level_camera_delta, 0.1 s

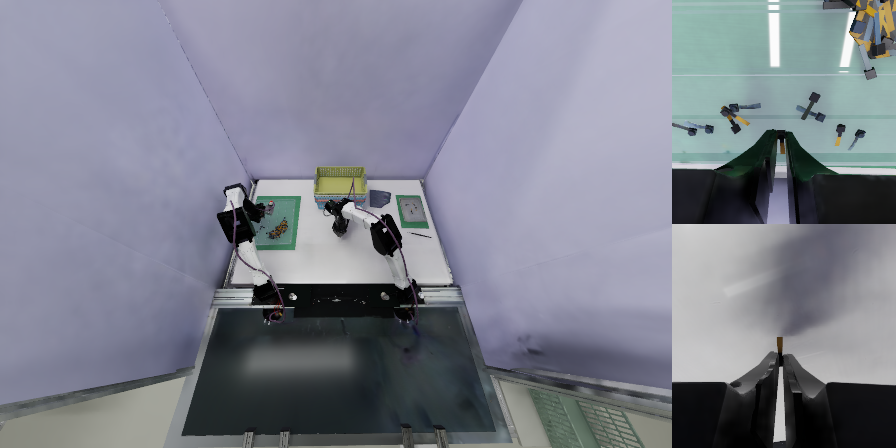R 26 917 490, 7 99 14, 94 -2 -34, 6. L -434 912 578, 34 94 1, 5 -1 -100, 6. Camera 954, 1 85 52, 100 -1 0

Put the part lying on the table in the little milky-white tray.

R515489500500499499495 L512490498500498500495
